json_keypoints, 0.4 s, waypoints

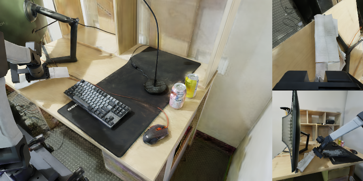R 347 351 73, 19 57 -80, 48 66 58, 7. Camera 0 -459 628, 62 44 -65, 58 -81 0
{"arm": {"points": [323.6, 283.2, 169.1, 340.2, 342.4, 65.2, 353.2, 360.4, 81.0]}}

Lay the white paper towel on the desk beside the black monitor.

{"arm": {"points": [321.2, 275.3, 130.4, 339.9, 339.9, 30.5, 349.0, 352.9, 42.7]}}
